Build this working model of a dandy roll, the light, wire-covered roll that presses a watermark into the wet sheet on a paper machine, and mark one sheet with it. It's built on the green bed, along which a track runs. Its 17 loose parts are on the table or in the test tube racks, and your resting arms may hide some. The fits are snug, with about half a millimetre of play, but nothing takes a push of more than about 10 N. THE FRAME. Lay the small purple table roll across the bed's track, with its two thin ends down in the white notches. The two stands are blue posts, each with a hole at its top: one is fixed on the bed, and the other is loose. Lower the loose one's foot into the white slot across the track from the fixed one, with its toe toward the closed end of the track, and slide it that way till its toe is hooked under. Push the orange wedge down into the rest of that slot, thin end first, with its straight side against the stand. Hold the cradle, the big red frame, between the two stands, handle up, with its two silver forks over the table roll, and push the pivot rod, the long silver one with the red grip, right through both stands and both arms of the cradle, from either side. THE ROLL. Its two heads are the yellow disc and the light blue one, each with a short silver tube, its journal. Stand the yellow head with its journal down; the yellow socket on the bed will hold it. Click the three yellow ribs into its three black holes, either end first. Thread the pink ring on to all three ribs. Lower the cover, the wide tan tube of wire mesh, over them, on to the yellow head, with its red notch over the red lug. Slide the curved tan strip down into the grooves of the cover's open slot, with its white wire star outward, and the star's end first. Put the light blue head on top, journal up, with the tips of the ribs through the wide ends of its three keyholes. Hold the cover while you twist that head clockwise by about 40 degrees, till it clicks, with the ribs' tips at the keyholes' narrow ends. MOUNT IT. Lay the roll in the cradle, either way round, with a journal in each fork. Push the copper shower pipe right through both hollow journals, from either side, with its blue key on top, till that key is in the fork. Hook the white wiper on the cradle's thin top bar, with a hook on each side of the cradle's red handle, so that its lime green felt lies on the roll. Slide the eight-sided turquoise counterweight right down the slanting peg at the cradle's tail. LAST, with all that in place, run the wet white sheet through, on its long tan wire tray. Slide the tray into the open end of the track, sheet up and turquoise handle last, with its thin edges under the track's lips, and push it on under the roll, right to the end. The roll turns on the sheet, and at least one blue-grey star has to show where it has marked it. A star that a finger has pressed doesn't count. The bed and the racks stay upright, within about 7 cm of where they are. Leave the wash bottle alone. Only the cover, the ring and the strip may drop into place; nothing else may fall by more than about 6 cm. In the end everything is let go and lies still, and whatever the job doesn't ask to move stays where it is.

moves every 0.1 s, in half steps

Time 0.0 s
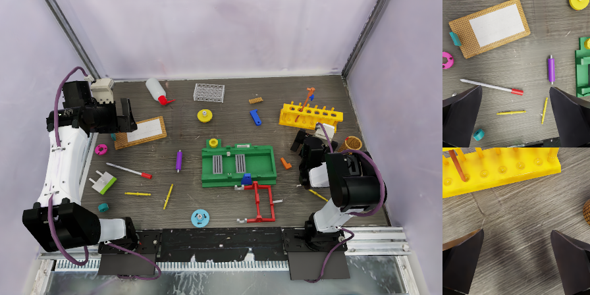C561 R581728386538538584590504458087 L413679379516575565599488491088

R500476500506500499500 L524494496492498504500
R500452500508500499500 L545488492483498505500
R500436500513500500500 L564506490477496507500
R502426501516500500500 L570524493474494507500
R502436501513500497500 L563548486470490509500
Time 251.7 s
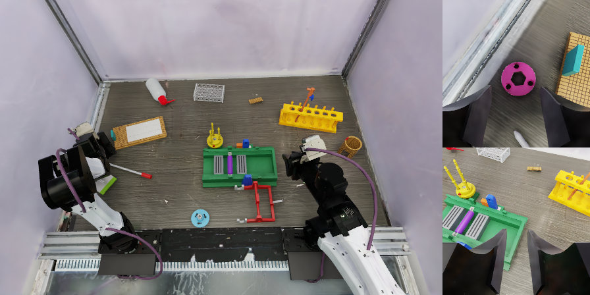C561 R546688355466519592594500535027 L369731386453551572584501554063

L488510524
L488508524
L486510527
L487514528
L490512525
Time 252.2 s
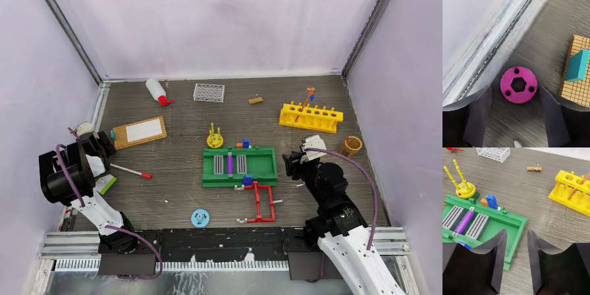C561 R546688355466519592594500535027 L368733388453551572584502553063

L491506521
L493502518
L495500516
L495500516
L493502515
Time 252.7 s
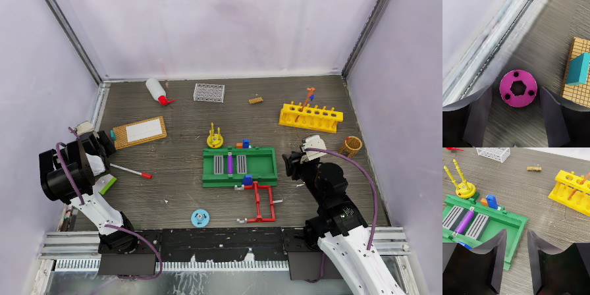C561 R546688355466519592594500535027 L367733390453551573585502553063

L496502512
L498504506
hold
hold
L500500500500500500473
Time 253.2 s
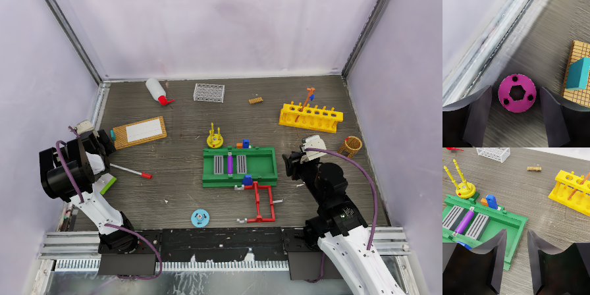C561 R546688355466519592594500535027 L367734391454551573585502553059

L500500500501500498473
L500500500501500498479
L500500500500500500488
L500500500500498500488
L500500500500498500488
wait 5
L500476500506500502490
L498454499511500506490
L527426499511502506490
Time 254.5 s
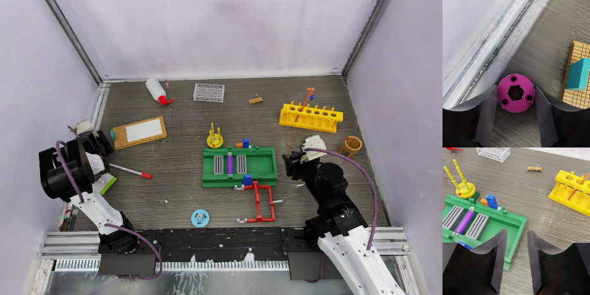C561 R546688355466519592594500535027 L367733391454550573585501553048

L557400500512504504490
L583406496506506502490
L600436488498508499490
L594476476489504494490
L589498469483502492490
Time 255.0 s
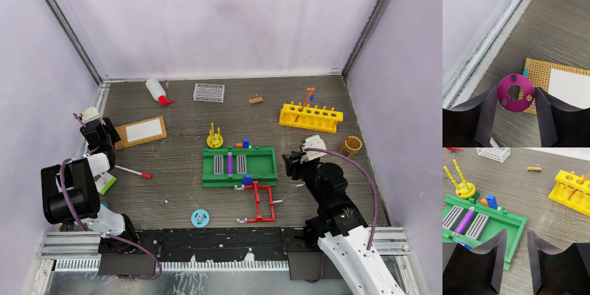C561 R546688355466519592594500535027 L381714395458541581588500547048

L588498468485500493490
L587488472488500496490
L587480475491500498490
L583478477491500498490
L579472482494498498490
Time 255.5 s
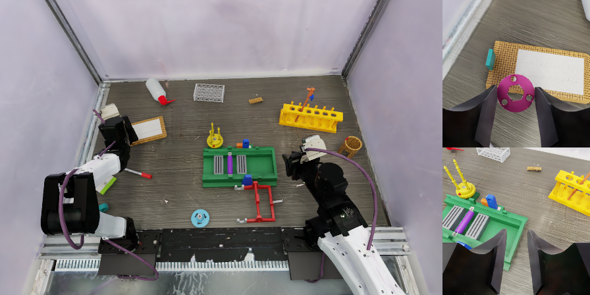C561 R546688355466519592594500535027 L400711394463545581591500541048

L578468483496498499490
L578468483496498499490
L578472483496498499490
L576472482496498499490
L576472482496498499490
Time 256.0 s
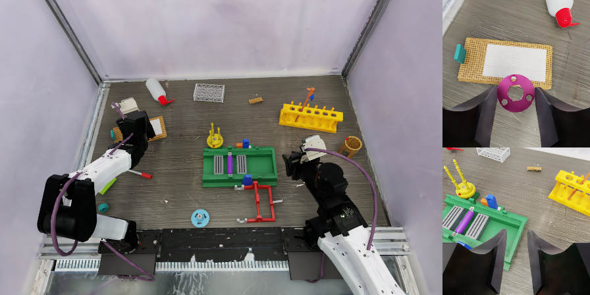C561 R546688355466519592594500535027 L418705395468546583593499536048

L575474481494498501490
L575478481494498501490
L574484482493498502490
L572494481490498502490
L572498481489498504490
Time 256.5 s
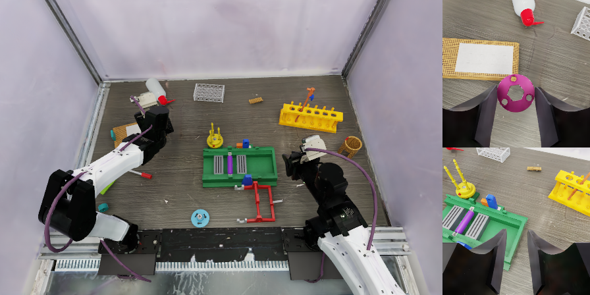C561 R546688355466519592594500535027 L436698395474545586595496531048

L572498481489498504490
L571496483491498505490
L571496483491498505490
L569498481491498508490
L569498481491498508490
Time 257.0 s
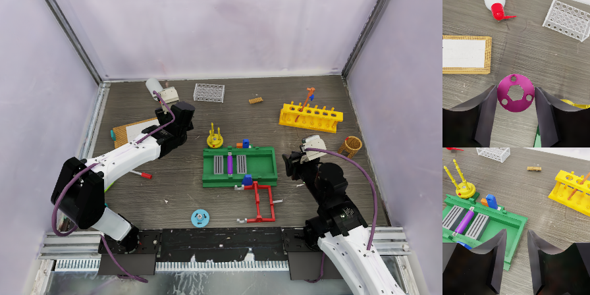C561 R546688355466519592594500535027 L455695396479546586596495526048

L569498481491500508490
L569498481492500509490
L566500482492500509490
L568502483492500509490
L562506484492500509490
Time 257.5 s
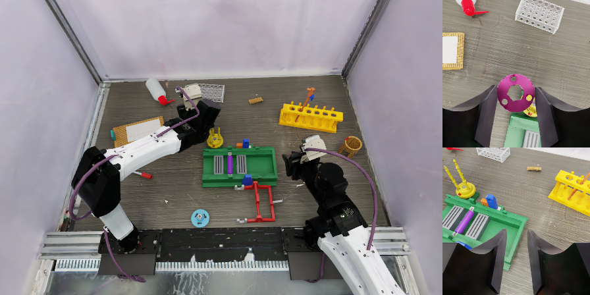C561 R546688355466519592594500535027 L473692396484548586597494522048

L554508484494500511490
L528510481494498511490
L518514484496496512490
L513514484496496512490
L516514487497496510490
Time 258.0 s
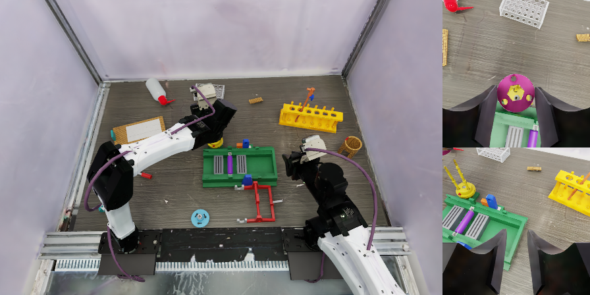C561 R546688355466519592594500535027 L483693396486548586598494520048

L514516486497498510490
L504514485497498510490
L496514486497496510490
L492518488497496510490
L490520487497496510490
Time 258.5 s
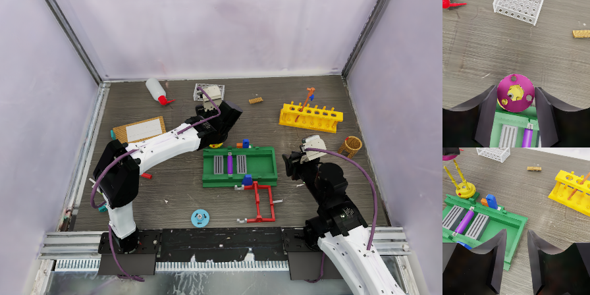C561 R546688355466519592594500535027 L486695396486549586598495519048

L490526487497496510490
L490524487498496509490
L490522487500496510490
L490520487500496510490
L487518487500496510490
